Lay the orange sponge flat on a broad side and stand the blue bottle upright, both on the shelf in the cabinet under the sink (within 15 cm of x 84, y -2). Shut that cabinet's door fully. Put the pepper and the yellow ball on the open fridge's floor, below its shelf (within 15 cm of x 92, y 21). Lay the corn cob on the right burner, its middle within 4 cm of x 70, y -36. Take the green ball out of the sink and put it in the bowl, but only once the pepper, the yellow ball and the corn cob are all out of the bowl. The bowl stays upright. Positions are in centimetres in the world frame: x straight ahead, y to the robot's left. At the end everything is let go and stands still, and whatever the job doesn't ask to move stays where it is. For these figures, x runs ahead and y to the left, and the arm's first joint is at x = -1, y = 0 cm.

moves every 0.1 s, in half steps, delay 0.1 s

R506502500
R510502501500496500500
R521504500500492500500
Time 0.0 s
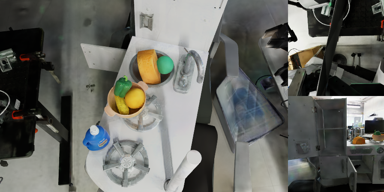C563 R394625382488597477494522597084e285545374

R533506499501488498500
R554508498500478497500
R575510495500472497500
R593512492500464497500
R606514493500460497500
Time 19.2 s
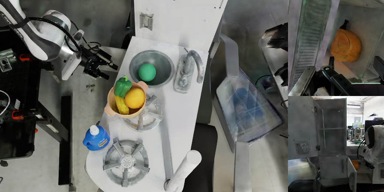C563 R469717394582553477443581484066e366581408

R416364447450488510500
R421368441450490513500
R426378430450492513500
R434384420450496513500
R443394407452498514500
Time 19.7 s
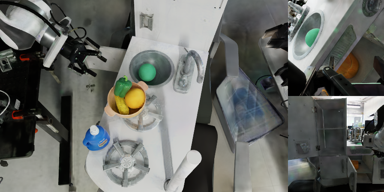C563 R460692382580547464440564452066e351564405

R449402396452502514500e435430432
R459416397456504512500e449442436
R463430401458506512500
R468440410463506510500
R473446411464506509496
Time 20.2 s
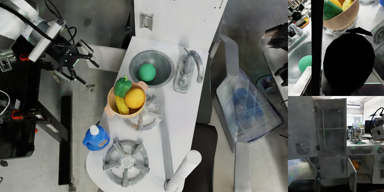C563 R458679365576542451435545438066e344557399

R477450413465508507500
R479452414467508508500
R479452414467508508500
R480450415467508508500
R482450416468508507500
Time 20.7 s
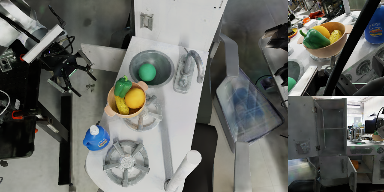C563 R458670346571534438430524433062e343555396

R482452422469508505500
R484458432472506505500
R487464442475506505500e494490479
R488472453479504503500e496492481
R488476461485504503500
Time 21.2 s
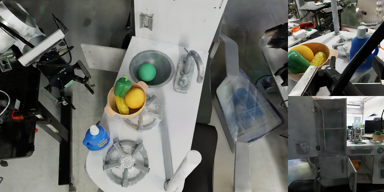C563 R457663334567526430427509433062e344555394

R489480470489504501500
R491482477490502499500
R494482479492502501500
R494484482493502499500
R496486483493502499500
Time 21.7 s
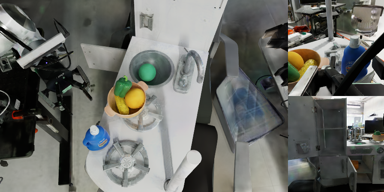C563 R457661328565522427425502434062e344555393

R494484482493502499500
R496484481493502499500
R494488485
R495490488
R495492493
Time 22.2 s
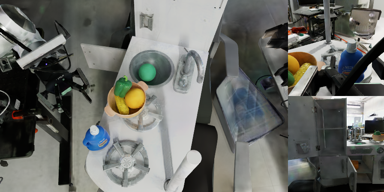C563 R457659326564521426425500434062e344555393

R495494496
R495494496
R495494496
R495496496
R494498498
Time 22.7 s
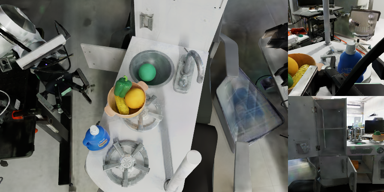C563 R457659325564519426424499435062e344555393

R494500500
R494502500
R496502502
R496502502
R497500503
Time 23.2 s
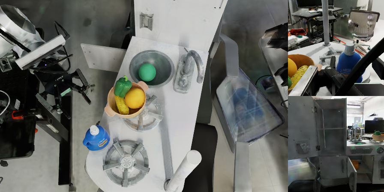C563 R456659325564519425424499435062e344555393

hold
R499498504
R500498503
hold
hold
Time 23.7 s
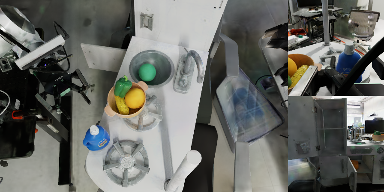C563 R456659325564519426424500435062e344555393

hold
hold
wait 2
R513506485
R526510469
R540514455
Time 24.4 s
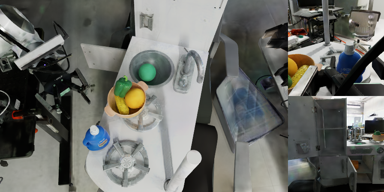C563 R456659324564519426425500434062e344554392

R548516452
R552522457
R547524472
R544526479
R540526484
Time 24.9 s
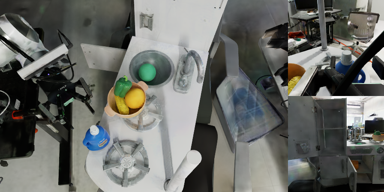C563 R461658316564517425424501435062e349557391

R539524485
R536524486
R534524484
R534524484
R533522486
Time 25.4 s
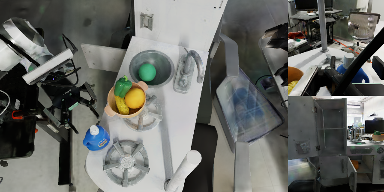C563 R463659314564517425424501435062e352559392

R530522489
R525520495
R523520498
R520520501502498504460
R520520501502498504460
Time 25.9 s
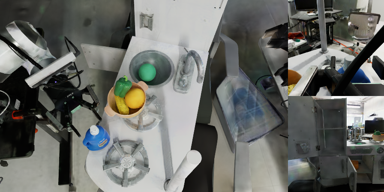C563 R465660312564517425424501435061e354561392

R520520501502498504460
R516516500503498503460
R511512499502498501460
R507506498502500501468
R503502500500500500475
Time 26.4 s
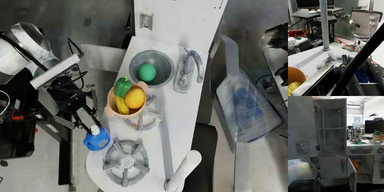C563 R467662312565519426425500434025e356563393

R497502500502500501475
R494502500502500501475
R494502500
R494502500
R494502500
R494502500
R496500502
R495500503
R495500503
R495500503
R495500503
R495500503
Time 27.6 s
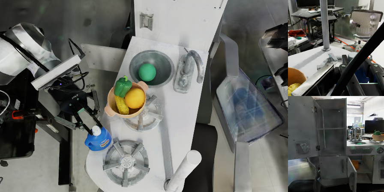C563 R468662312565519426425500434025e357563393

R495500503
R495500503
R495500503
R496500502
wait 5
R497486500
R493474502
R474458512499498502490
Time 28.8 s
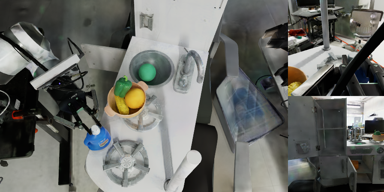C563 R467662312565520426425500434025e355562393

R458444519499496502490
R442446535500490500490
R431452544502486501490
R423460550500484500490
R442464535500488497490
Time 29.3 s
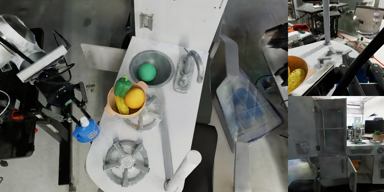C563 R458660318568524430429498430025e346555390

R448470540500486497490
R453476547500484497490
R452480557498482499490
R468476541498486496490
R484486544498486496490
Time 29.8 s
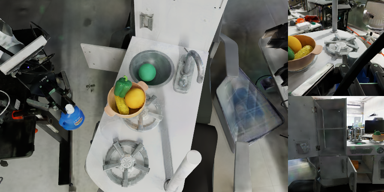C563 R446663331575530440438498421025e334548382

R500496547498484496490
R509508557497482495490
R516502543497486495490
R527510546498488493490
R538520545498486493490
